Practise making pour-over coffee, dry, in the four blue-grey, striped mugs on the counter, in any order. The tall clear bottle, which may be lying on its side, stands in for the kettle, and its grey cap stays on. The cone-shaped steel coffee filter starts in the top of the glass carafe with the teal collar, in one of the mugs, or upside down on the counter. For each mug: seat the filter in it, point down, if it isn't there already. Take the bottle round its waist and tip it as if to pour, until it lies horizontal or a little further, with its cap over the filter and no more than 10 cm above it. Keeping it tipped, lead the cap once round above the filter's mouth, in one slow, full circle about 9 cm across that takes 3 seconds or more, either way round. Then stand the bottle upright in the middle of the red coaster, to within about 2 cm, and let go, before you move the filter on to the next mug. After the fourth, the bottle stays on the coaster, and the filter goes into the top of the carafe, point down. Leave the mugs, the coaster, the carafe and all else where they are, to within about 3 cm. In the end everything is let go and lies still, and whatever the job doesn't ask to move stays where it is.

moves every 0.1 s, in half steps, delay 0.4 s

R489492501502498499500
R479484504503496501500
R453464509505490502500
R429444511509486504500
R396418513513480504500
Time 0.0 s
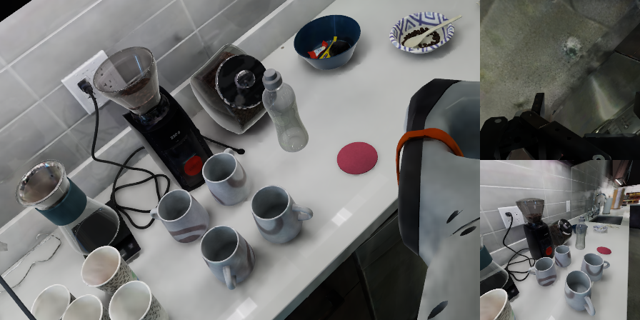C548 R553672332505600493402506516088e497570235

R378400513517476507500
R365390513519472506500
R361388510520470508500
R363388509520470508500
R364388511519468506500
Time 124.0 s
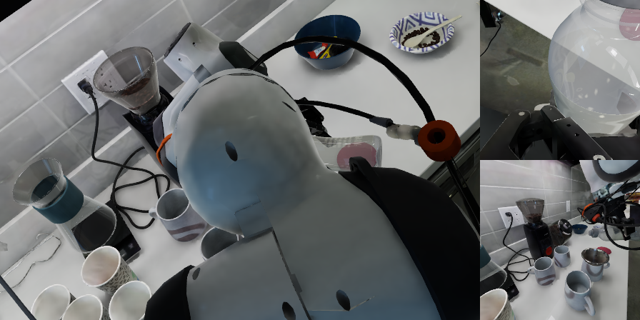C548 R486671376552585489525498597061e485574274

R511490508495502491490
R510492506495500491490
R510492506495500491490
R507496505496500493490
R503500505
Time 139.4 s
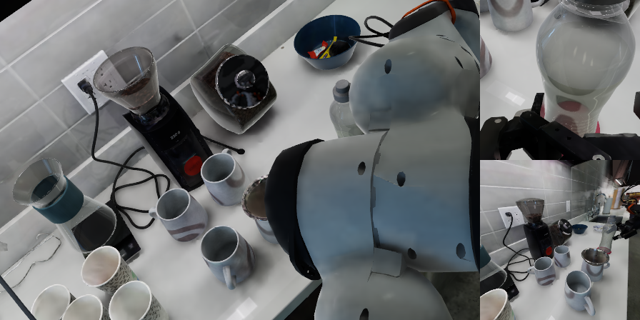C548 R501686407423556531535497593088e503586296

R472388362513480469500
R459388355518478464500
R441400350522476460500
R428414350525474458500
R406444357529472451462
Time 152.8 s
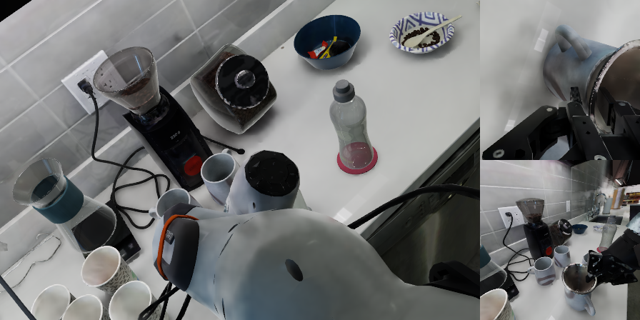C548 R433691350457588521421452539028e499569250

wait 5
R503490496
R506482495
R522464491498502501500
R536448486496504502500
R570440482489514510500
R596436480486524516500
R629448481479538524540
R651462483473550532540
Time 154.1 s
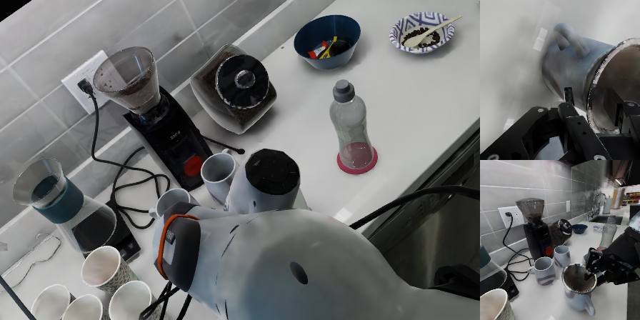C548 R434689350457588522421452539036e500569249

R662476491467558537540
R661484498464564543539
R650488517461568547530
R643488534460572550520
R632488560458574551511
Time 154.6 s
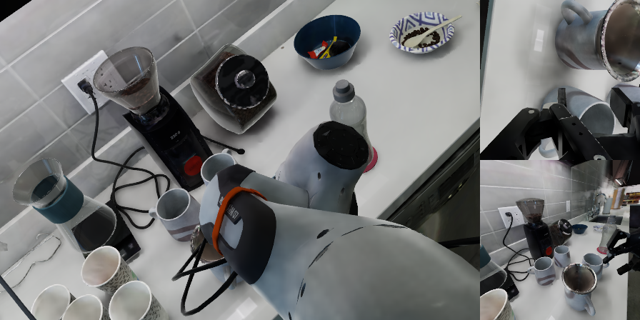C548 R454681351450584523438447558054e509570238

R628490583457574551500
R618496608454574551500
R611502625453572549500
R598508643452570547500
R587512653454568546500
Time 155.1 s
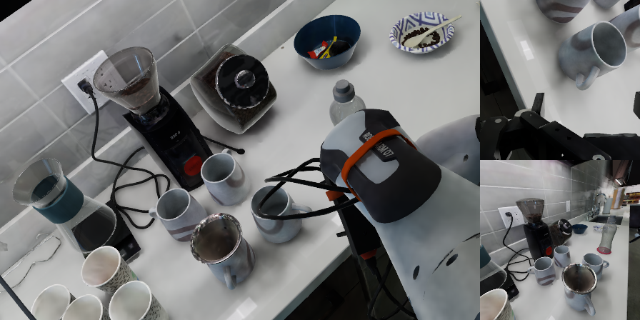C548 R482678356437571532488451586088e513571236

R571514648457560542500
R560516635461552538500
R548516606468538530500
R538512579475528522500
R526506547483518515500
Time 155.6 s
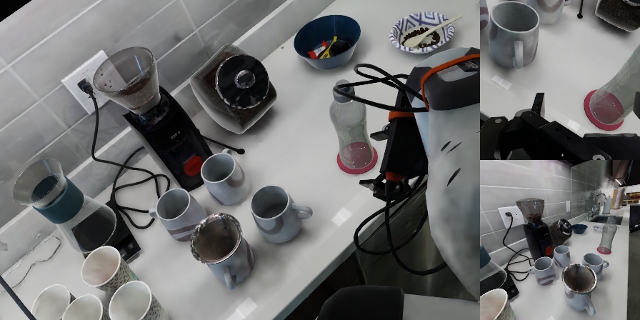C548 R501676378434558548543477587088e509570255

R518500527488510511500
R513496511491506509500
R510494506493504508500
R508494503495502507500
R507496501495502507500
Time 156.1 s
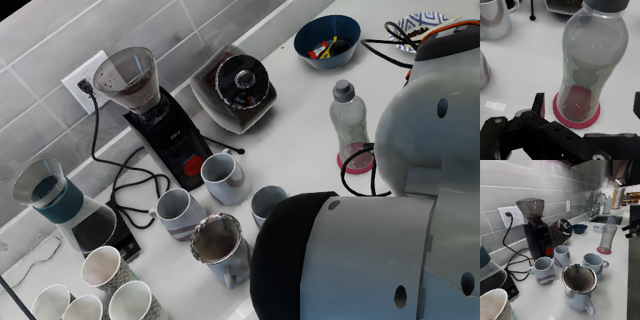C548 R507679394437556554562495578088e503573273

R507498501496502505500
R504500500
hold
hold
hold
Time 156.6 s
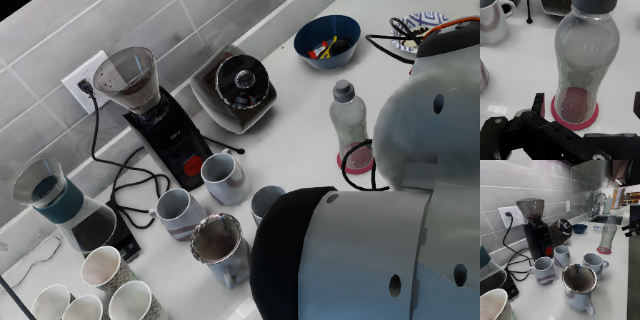C548 R508678395437556554564499577088e503574274

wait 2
R494504501
R489508505
R480516515
R473522523
R464532534
R457538542
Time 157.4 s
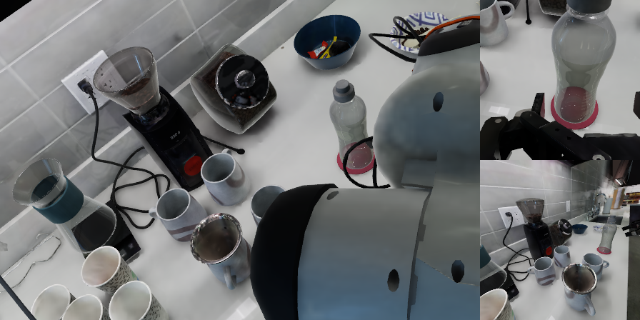C548 R509678396436556553564500576088e503574275

R467532537
R470532538
R474528536505502497500
R475526535505502497500
R483522529504502495500
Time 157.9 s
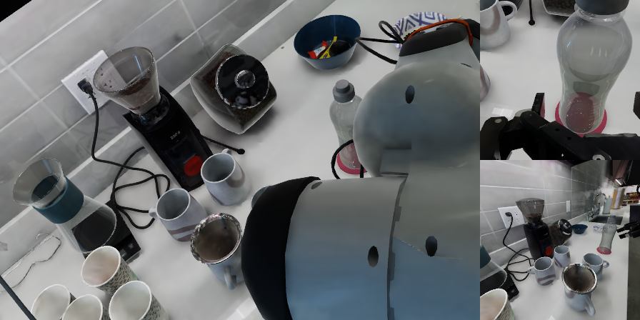C548 R502682399435556552563502577088e501575279

R486518525506502495500
R488516524506502495500
R487514523507504496500
R489514522506504495500
R489512519506504495500
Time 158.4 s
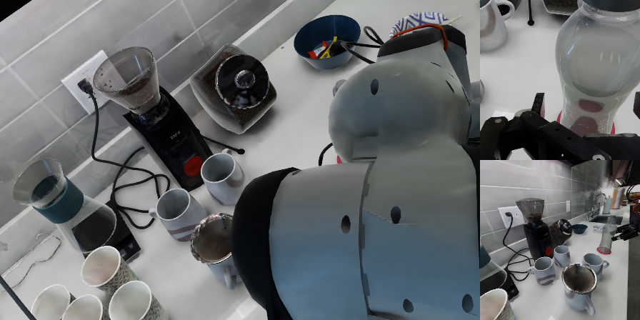C548 R497687403434556551563504578088e498578285

R491512518506502495500
R489512519506502495500
R493512517506504495500
R497508515506504495500
R499506512506504495500
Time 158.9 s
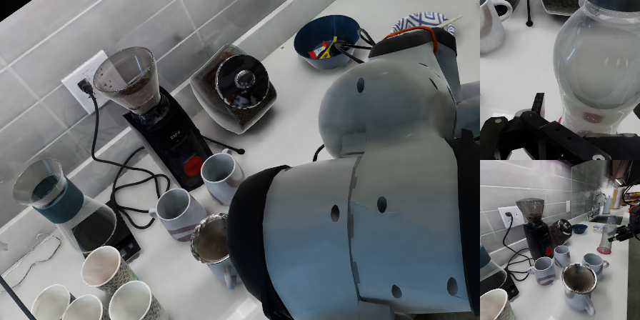C548 R495689406434556551563504578088e497580288

R503504510506504495500
R502502508506504495500
R502502508506504495500
R500504504504502495500
hold
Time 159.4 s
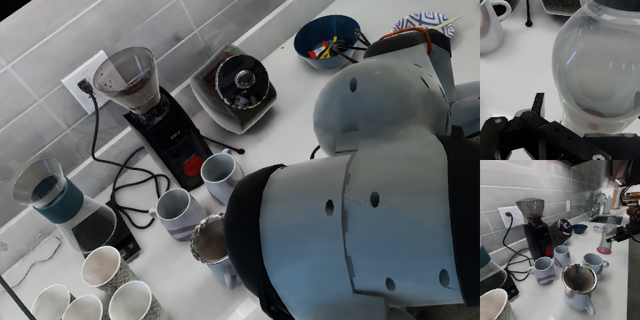C548 R493690407434556551563504578088e496580289

hold
hold
R503500496
R501498497
R501498497
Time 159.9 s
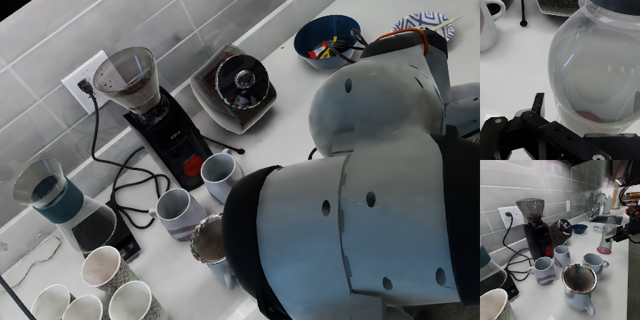C548 R493690408436556553564500577088e495580289

R501498497
R501498497
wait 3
R499498498
R499498498
R499498498
R499498498
R499496498
R499496498
R496498497
R496498497
R496498497500500500460
R499496498500500500460
R499496498500500500460
R500496500500500500460
R499498498500500500460
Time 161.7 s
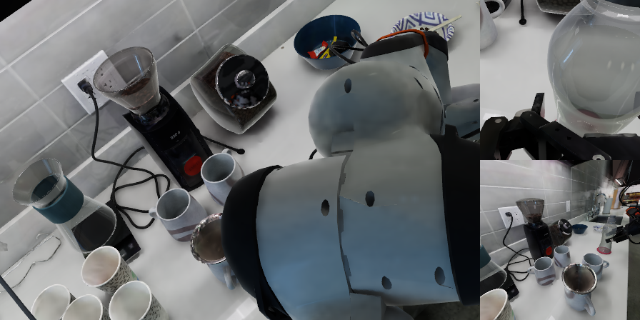C548 R494691408437556553564500577086e495580289

R500500500500500500460
R500500500500500500460
R500500500500500500460
hold
hold
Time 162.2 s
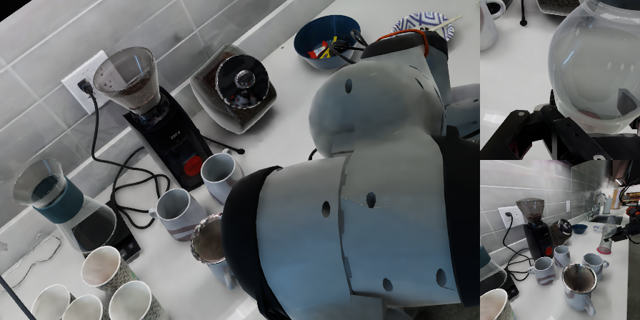C548 R494690408436556553564500577062e496580289

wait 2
R500492500
R501484502
R498470496497498499490
R495458491493498499490
R485450472479494499490
R474446455468492499490
R457454430451488496490
R443462410441486494490
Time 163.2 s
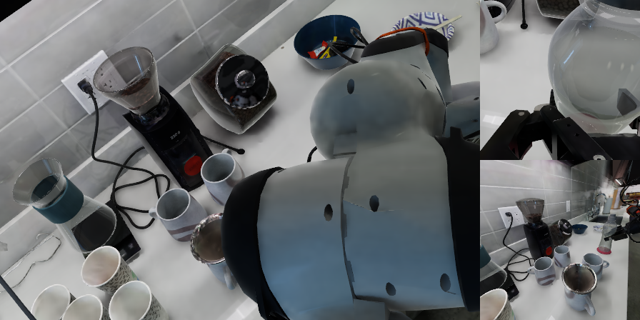C548 R493688408436556553564500577062e496579287

R433472395432484494490
R430478385427484493490
R433482384424484487490
R435482387422484484490
R438482392422484479490
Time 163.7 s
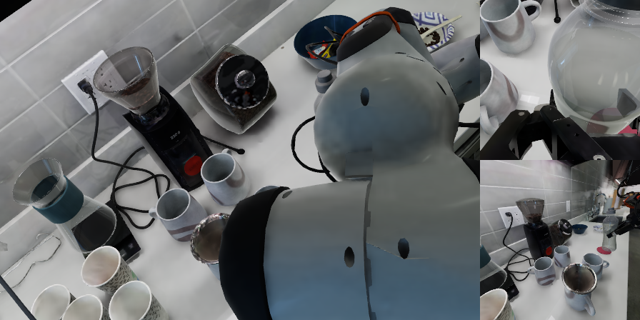C548 R486680397434568532557518580062e498575279

R438482397424484474490
R440484400424484469490
R439486403426482466490
R441490407426482461490
R442492408427480459490
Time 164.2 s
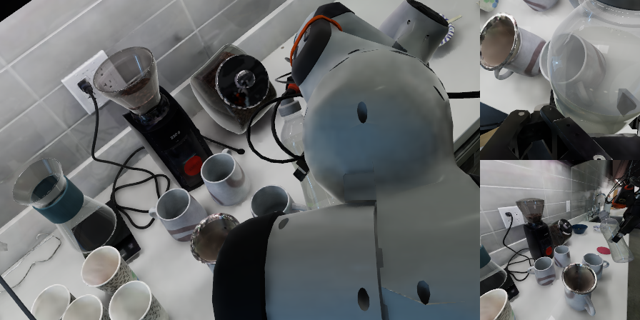C548 R471676373437577488548551571062e497573274

R444494412430478455490
R445494414432476454490
R451494426440478454490
R458496436447480458490
R472498458459484465490
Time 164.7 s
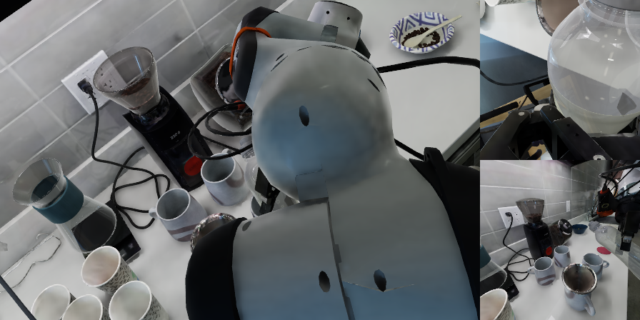C548 R457671350454570446551571549062e491575278

R483498475470488473490
R497500495481492481490
R505498506490496485490
R509498513495498489490
R509498513495498491490
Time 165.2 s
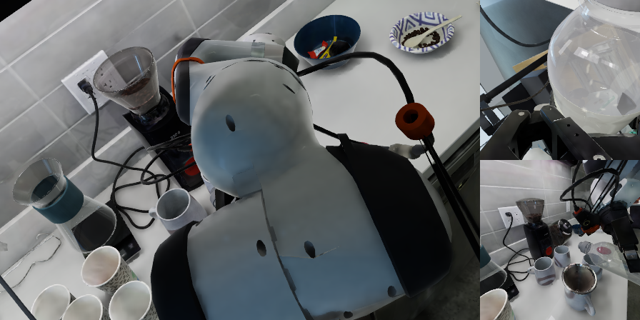C548 R446669333476555420561573532062e482580285

R509500513496498493490
R509502513496498493490
R506504512497498495490
R503504510
R501502506
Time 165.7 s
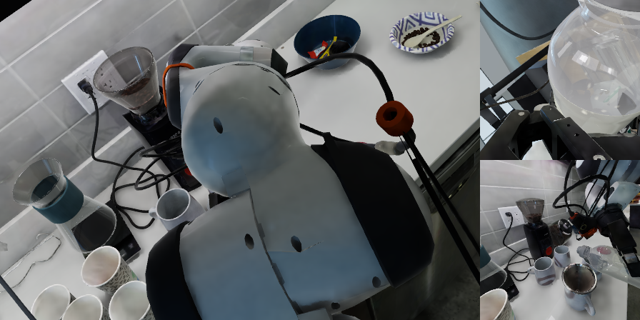C548 R446668332480552417563572529062e480581287

hold
hold
hold
hold
hold
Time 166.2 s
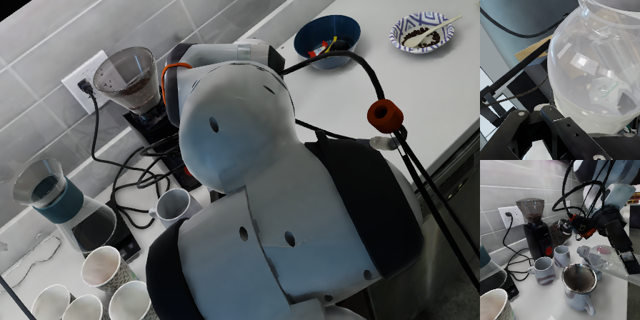C548 R447669334482551416565570529062e479583289

hold
hold
hold
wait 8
R501502497
hold
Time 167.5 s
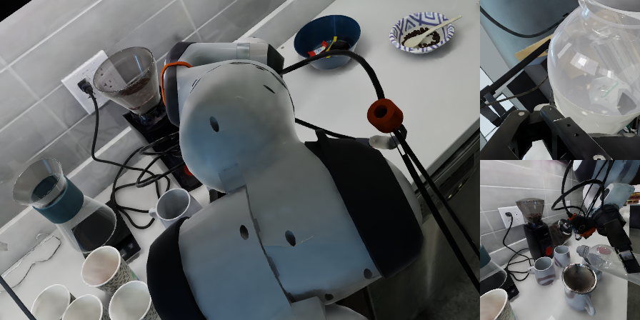C548 R446668334482551416565570529062e479583289

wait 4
R492502506
R485502510
R471502513
R457502517
R447502518
R438504519
R437508512
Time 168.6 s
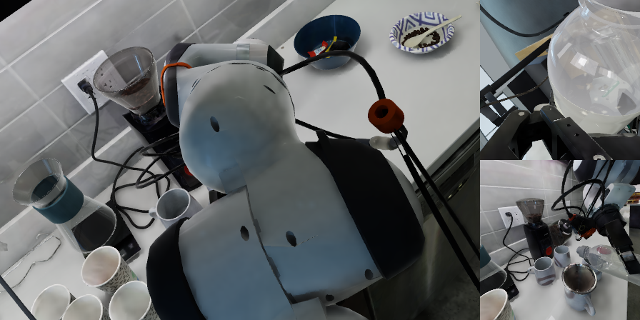C548 R446668333483551416565570529062e479583289

R436510506
R440512497
R441510490
R447510480
R454510472
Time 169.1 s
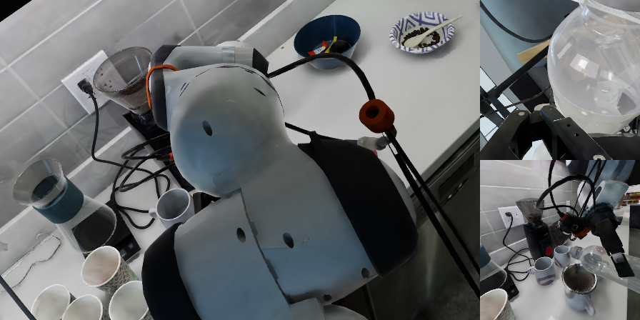C548 R439667333483551416565570530062e478583289

R463510463
R471506456
R482502451501506502490
R487500448502506504490e510474454
R499498449502506504490e514472452
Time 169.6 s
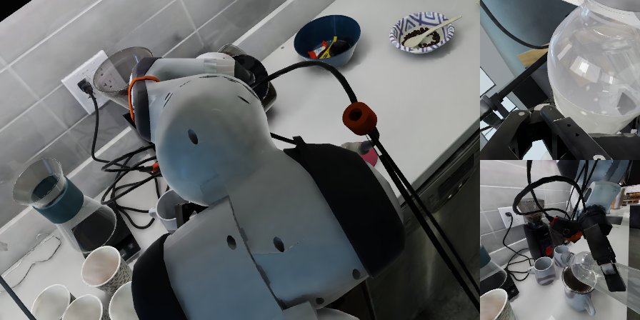C548 R432668329485551415565570530061e476583287

R504500451502506504490
R513500455502506504490
R520502460502506504490
R531502468502504504490
R539504475
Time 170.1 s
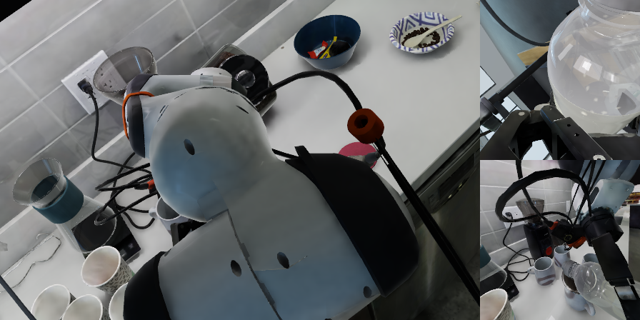C548 R431668320485551415566569530061e478579282

R544504484
R546504492505500504490
R546504501505500504490
R546504510505500506490
R545506522504500507490
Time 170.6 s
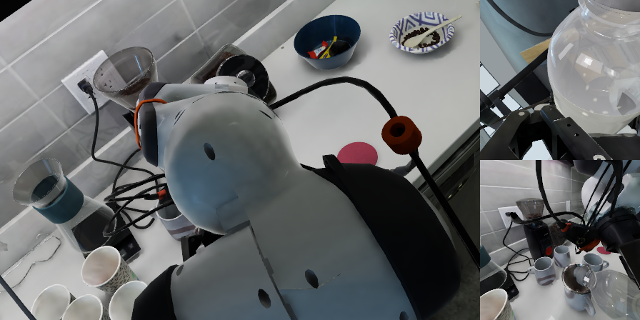C548 R437668313483550415567569528061e482576276

R544506529503500505490
R539504536503498505490
R535502543
R526502552
R522500561
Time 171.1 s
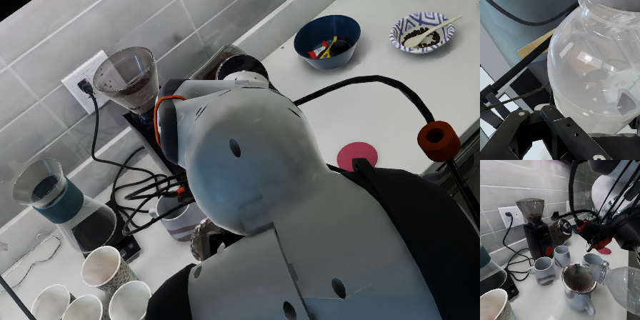C548 R445668313483551416567569528061e486574274

R513502565
R506502569496496502490
R497504569496496502490
R488504569496496502490
R476504566497496504490
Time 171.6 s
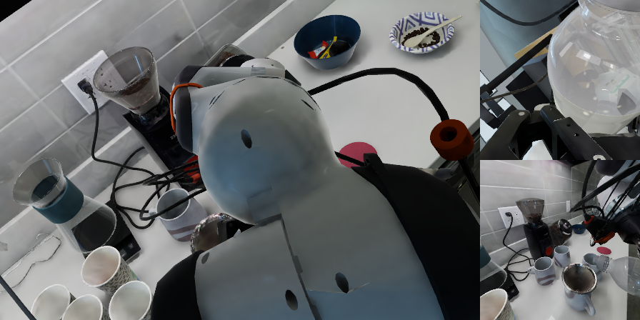C548 R451668319481553417566569529061e486575276

R468502561496496505490
R469502550496496506490
R470502542496496506490
R469502536496498506490
R469500532496498506490
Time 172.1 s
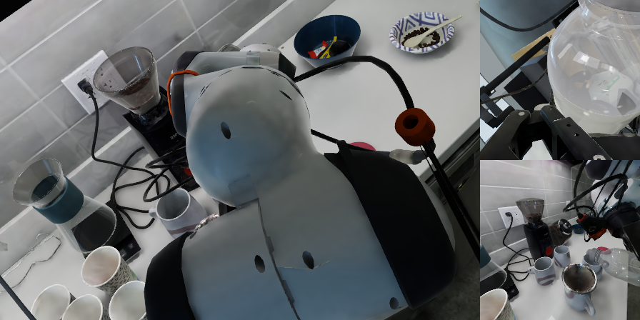C548 R451668328482553417567568529061e482578283

R470500529496498506490
R475500526496498505490
R473500523496500505490
R472500521496500505490
R472500521496500505490
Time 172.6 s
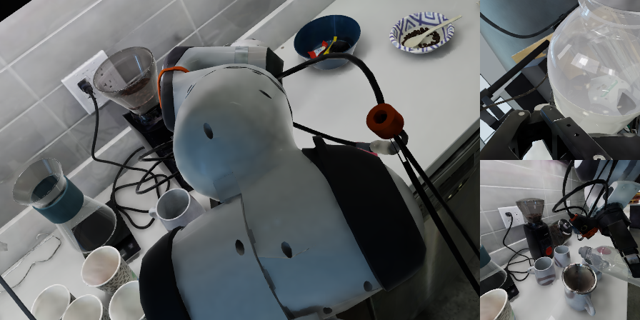C548 R447669332483553417567568530061e479581286

R476500519
R480500517
R483500515
R485500514
R489500514
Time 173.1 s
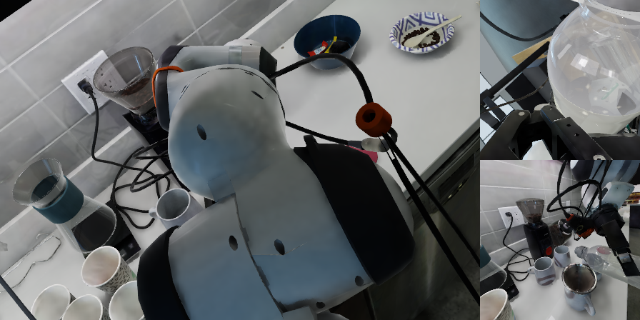C548 R444669333483553417566569530061e477583288

R495502512
R499502507
hold
hold
hold
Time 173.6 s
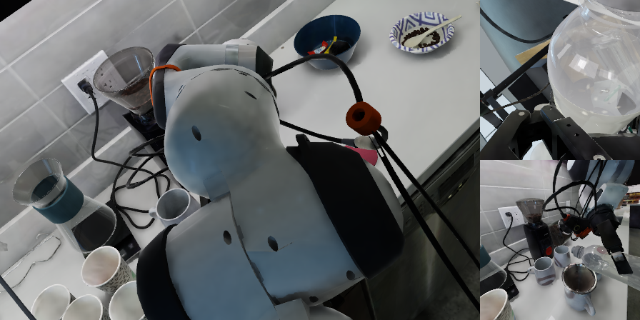C548 R442669335483552416565570529061e476584290

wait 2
R500498496
R500498496
R500498496
R500498496
R500498496
R500498496
R500498496
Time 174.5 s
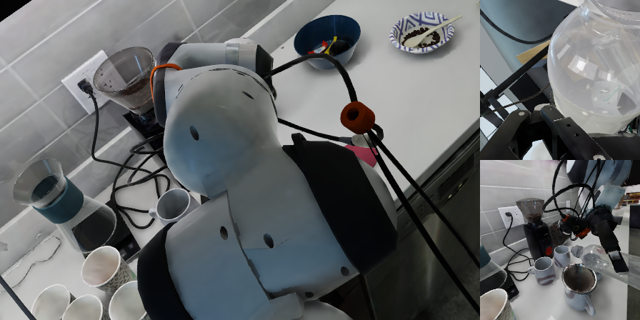C548 R442669336482551416565570529061e475585291

R500500496
R500500496
R500502496
R501502497
hold
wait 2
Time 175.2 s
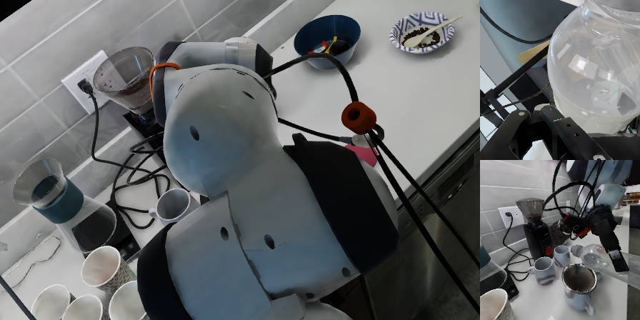C548 R442668336482551416565570529061e475585291

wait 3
R505500511506502504490
R514496522512504510490
R533490546524510521490
R548484567535514529490
R565476592548518541490
R575470607559522549490
R582472615564522550490
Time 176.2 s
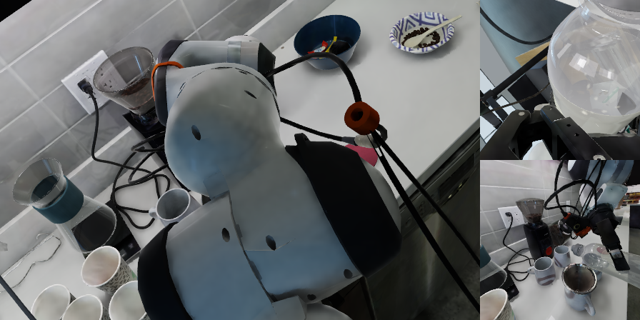C548 R443668337481553417564571531061e477584290

R584478616569522550490
R582492615573520546490
R577504615575518540490
R577516615576516535490
R575524616577516532490
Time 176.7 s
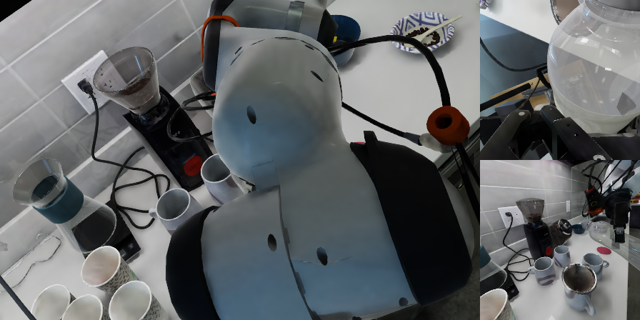C548 R457665356457569442550572549061e486579285

R578536617579516527490
R581544618579516522490
R581552614576516517490
R580558612576516513490
R573568602566516506490
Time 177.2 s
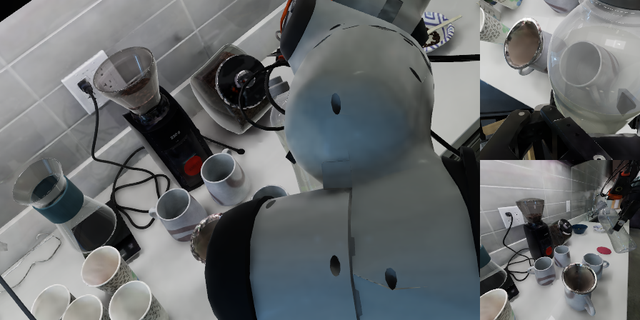C548 R473666380434574486541551576061e496575279

R568576593557514502490
R549576574540510500490
R536574560530508498490
R520562544517504498490e504530552
R511550530510502497490e507524539
